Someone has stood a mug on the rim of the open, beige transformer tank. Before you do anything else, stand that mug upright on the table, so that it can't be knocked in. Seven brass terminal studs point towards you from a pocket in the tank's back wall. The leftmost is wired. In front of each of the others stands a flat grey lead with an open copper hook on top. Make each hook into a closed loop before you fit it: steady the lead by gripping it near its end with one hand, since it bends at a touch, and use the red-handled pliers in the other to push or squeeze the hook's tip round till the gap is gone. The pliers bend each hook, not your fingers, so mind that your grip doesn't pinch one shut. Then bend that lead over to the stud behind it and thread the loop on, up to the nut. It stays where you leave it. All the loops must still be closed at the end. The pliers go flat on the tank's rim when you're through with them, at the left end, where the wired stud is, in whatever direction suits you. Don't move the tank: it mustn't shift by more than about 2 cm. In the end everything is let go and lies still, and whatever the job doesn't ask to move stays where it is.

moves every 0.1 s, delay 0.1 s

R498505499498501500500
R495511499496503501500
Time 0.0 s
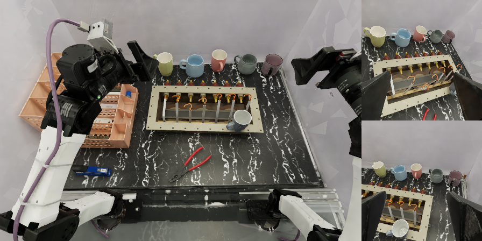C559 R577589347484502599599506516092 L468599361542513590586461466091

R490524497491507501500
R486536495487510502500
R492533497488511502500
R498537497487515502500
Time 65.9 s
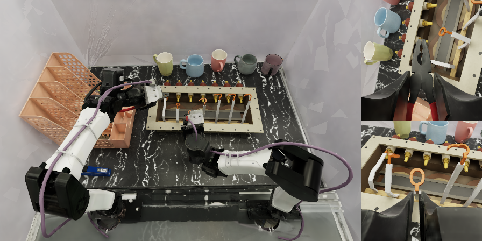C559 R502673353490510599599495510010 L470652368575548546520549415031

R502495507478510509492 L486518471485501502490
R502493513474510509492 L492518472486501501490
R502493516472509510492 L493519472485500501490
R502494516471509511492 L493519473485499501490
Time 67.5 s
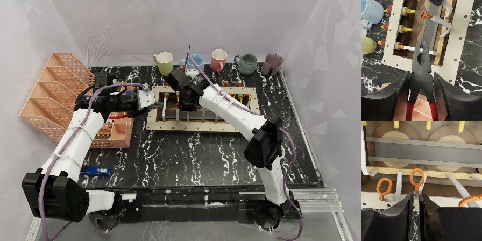C559 R499674365496587549600504500020 L466655361574555538518539410031

R508497507500509502500 L500503501
R509493509502509501500 L500502501
R509490511504509501500 L500502502
R507489507507507501500 L501501502
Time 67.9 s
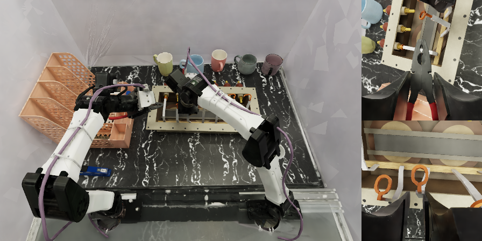C559 R498675364497588547600505497020 L466656360574555538518539410031

R507490504509506500500 L500501502
R507490496516505500500 L500501502
R506486487522503500500
R502478485529502501500
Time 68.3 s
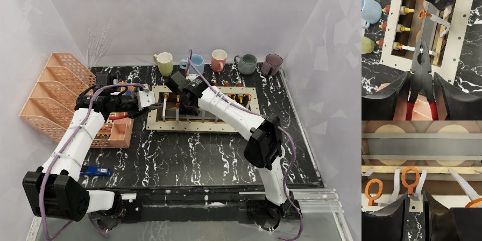C559 R501678361502585553600502494020 L466656361574555538518538409031

R497470489534501503500
R496472500536502503500 L506499503
R499477507536503503500 L511499506499499499490
R500479511535503502500 L524499512497498497490
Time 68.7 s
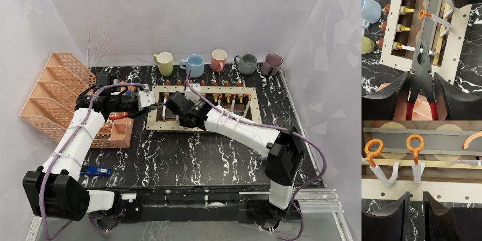C559 R500676355500571571600503497020 L466656361574555538518538409031

R501478511535502501500 L535498517495497496490
R500475510529502502500 L533495518497497497490
R500473509528502502500 L534489523498495497490
R500471508528502502500 L533484527499493497490
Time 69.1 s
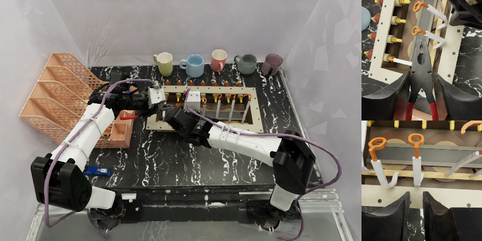C559 R500676356500553585600502499020 L477660363577555530517528406031

R503475505526502501500 L533484527500493498490
R504477502527502501500 L537486527499493497490
R504475502528502502500 L538488525498493497490
R505475501525502502500 L531487523499493498490
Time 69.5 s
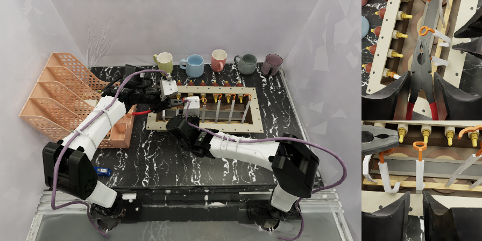C559 R500677356500535594600499501020 L488660368578555529520522404031

R515472501524502503500 L529487519500494498490
R524469501523502504500 L526486513501495499490
R538471503519503504500 L519486509502496500490
R541471505516503504500 L514486507504497500490
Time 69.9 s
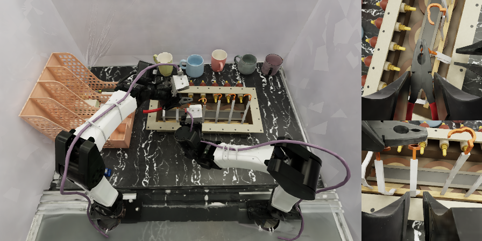C559 R505677355498519598600497503020 L497660370579555527521516404031

R537471507512503505500 L508486506505497500490
R530476513510502504504 L503487508505496501490
R521483515507501503500 L502487508505496501490
R514490515505499502500 L502487508506496501490
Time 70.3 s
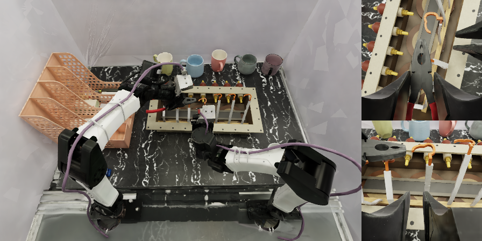C559 R514671360501510600600501499022 L498660370579555526521516404031

R509494513503499501500 L502487508506497501490
R506497511 L502486508506497501490
R504499509 L502486507505497500490
R502499510 L501488506504498500490
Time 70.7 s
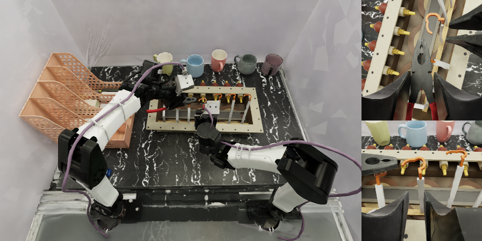C559 R516670363501509600600502499023 L499658371578555529523519404031

R502499510 L500493504503498500490
R501497510 L499496501
R500494510 L500498500
R499492509503499501500 L500498499
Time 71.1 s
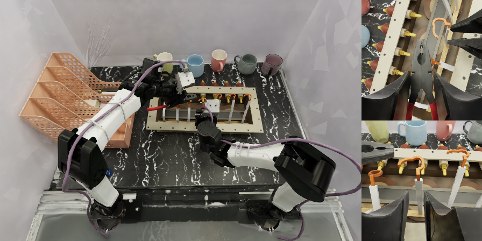C559 R516672364501510599600500499023 L499657372577555532524520405031

R499491507503499501500 L500498498
R500491505503500501500 L500498498
R500491504503500501500 L500498498
R500491504503500501500 L500498498
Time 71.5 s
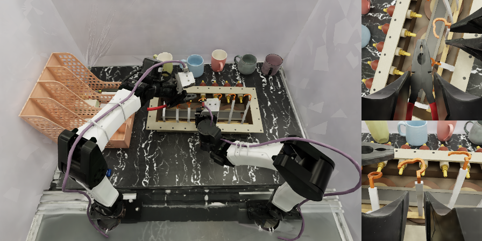C559 R516672365500510599600500500023 L499657372577555532524521405031

R500491504503500501500 L500499498
R500492504503500501500 L500499498
R500494503 L500499498
R500497501 L500499498
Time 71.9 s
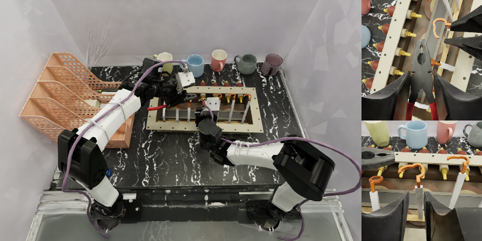C559 R516670366500508600600501500023 L499657372577555532524521405031

L500499498
L499499498
hold
L499502499
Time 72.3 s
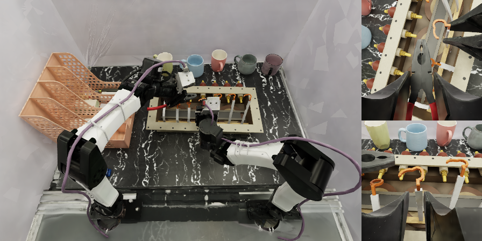C559 R516669366500507600600501500023 L499656372578554532524522405031

L500503499
L500503499
L500503499
L500503500
L500502500
hold
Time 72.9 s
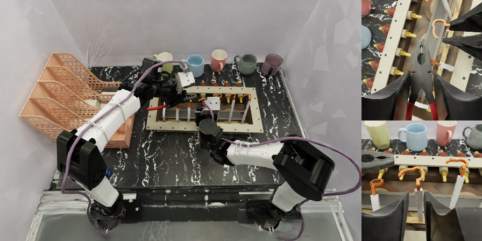C559 R516669366500507600600501500023 L499656372578554532524521405031

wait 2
L501502498498501500490
L502503496
L502504494497502500490
L503504492496503500490
R500502500499500500478 L503505492496503500490
R500501500499500500478 L503504493497502500490
R500501500499500500485 L502504494497502500490
R500501500499500500491 L502504495497502500490
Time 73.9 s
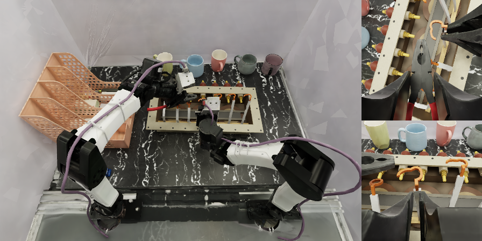C559 R516669366501507600600501499010 L499657371578554531523520405031

R500501500499500500491 L502504495497502500490
R500501500499500500491 L501504495
L501504496
L501503497
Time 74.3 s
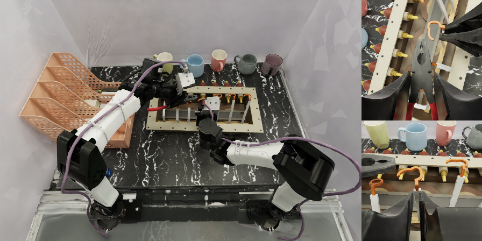C559 R516669366501507600600500499010 L499657370579554529522519404031

L501503499
L501502500
hold
hold
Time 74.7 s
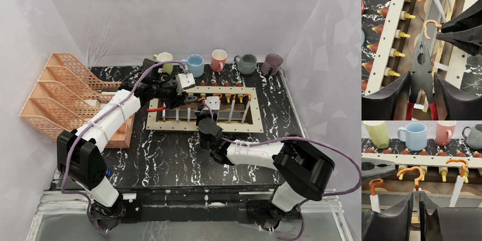C559 R516669366501507600600501499010 L500657369579555528522518404031

hold
hold
hold
hold
hold
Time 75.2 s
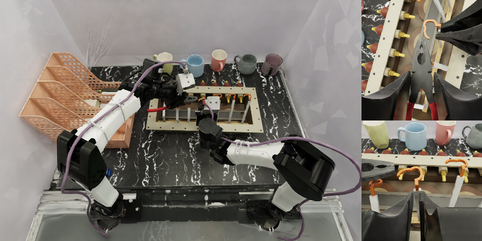C559 R516669367501508600600501499010 L500658369579555528522517404031

hold
hold
hold
L500498501
L500497501
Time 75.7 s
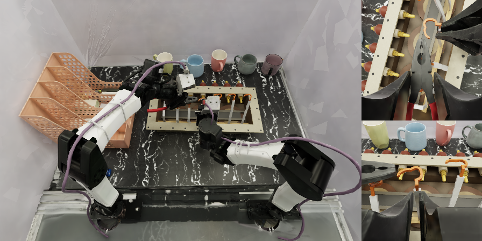C559 R516669367501508600600501499010 L500658370579555528522517404031

L500497501
L501498501502499500490
L502499501
L503499501502499501490
L503499502503499502490
L503499502503499502490
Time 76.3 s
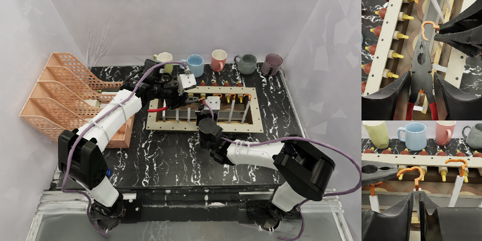C559 R516669367501508600600501499010 L501658369579555527521518404031

L504499501503499502490
L505499499
L506499498502500501490
L507499497
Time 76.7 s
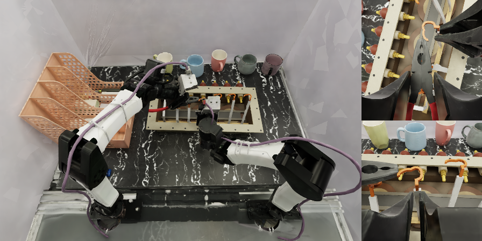C559 R517669367501508600600502498010 L501658369578556529521519404031

L508499495501502500490
L509499494
L511499493501503499490
L512499492501504499490
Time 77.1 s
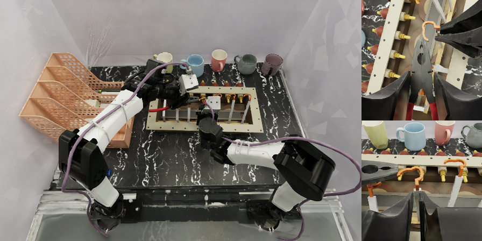C559 R517669367502508600600501498010 L502658369577556529521520404031

L513498491501504499490
L514498490501504499490
L515498490501505499490
L514498490501505499490
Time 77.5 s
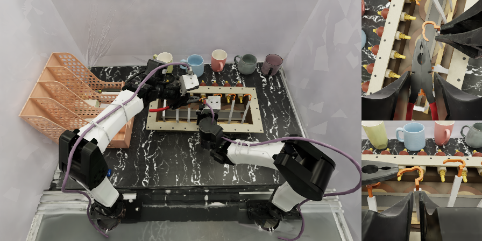C559 R517669367502508600600502498010 L502658369577556530522521405031

R498501499 L514498490501505498490
R498501499 L514499489500505498490
R498501499 L514499489500505498490
R498501499 L514498489500505498490
R498501499 L513499490500505498490
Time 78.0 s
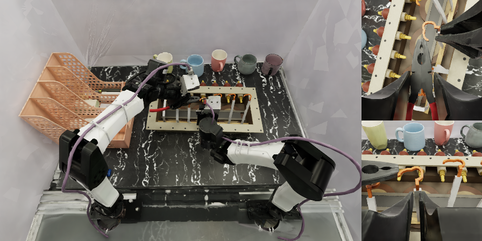C559 R517669367502508600600502498010 L502658369577557530522521405031

R498501499 L512498490500505498490
R498501499 L512498491500505498490
R498501499 L511498491500505498490
R498501499 L511498491500505498490
R498501499 L511498491500505498490
R498501499 L511498491500505498490
R498501499 L511498490499505497490
R498501499 L511499489499505497490
R498501499 L511499487498506497490
R498501499 L511500486497506497490
R498501499 L511500485497507497490
R498501499 L511500484496507497490
L511500484496507497490
L511500484496507497490
L511500484496507497490
L511500484496507497490
L511500485497507497490
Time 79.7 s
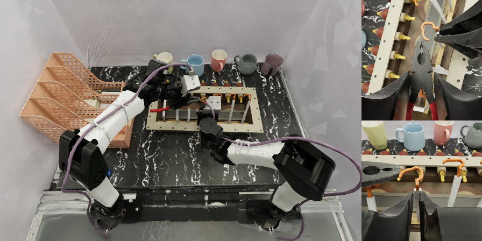C559 R517669367502507600600502498010 L503658369577557529521521405031

L510500486497506497490
L509500488497506497490
L506499490498505497490
L503499495499503498490
